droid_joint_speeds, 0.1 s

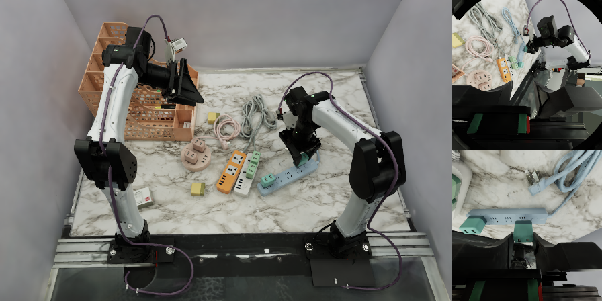R joints 19 101 78 -66 1 -8, 276 -215 96, 1 0 -100, 44 -90 0, 41. L joints -7 110 121 -78 61 2, 351 123 313, 9 -88 -47, -43 -46 78, 51. Camera -180 46 948, 50 -1 -87, -2 -100 0

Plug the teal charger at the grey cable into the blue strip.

[0.00, 0.00, 0.00, 0.00, 0.00, 0.00, 1.00, 0.01, 0.02, 0.03, -0.02, 0.00, 0.01, 0.42]
